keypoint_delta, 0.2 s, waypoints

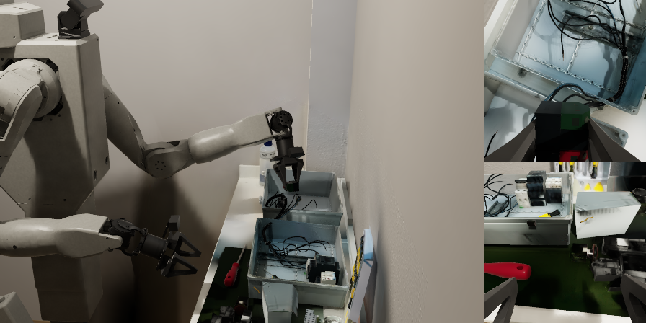R -128 765 1311, 93 36 -4, -4 2 -100, 90. L 160 694 1689, 14 87 -47, -96 0 -28, 40. Base. Camera 897, 0 34 94, 100 0 0

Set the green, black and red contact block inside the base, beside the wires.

R500500500500500496500500504 L502499481496499501486500491 B500500500
